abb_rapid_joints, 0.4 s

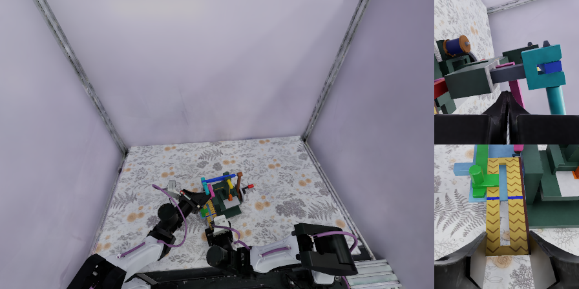R joints 80 102 45 26 63 27, 207 49 85, 95 23 -24, 24 -97 2, 45. L joints -30 73 20 53 11 -74, 294 67 195, 76 -65 -1, -18 -22 96, 0. Camera -95 53 879, 70 -5 -72, -9 -100 -2
T_ROB_R: MoveAbsJ [79.8,102.3,44.9,25.8,63.4,27.4], vmax, fine, tool0;
T_ROB_R: g_MoveTo 45.1;
T_ROB_L: MoveAbsJ [-29.6,73.4,19.9,52.9,11.1,-73.6], vmax, fine, tool0;
T_ROB_L: g_MoveTo 0.0;

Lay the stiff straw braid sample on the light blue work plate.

T_ROB_R: MoveAbsJ [77.7,103.6,46.1,27.9,61.6,24.9], vmax, fine, tool0;
T_ROB_R: g_MoveTo 0.0;
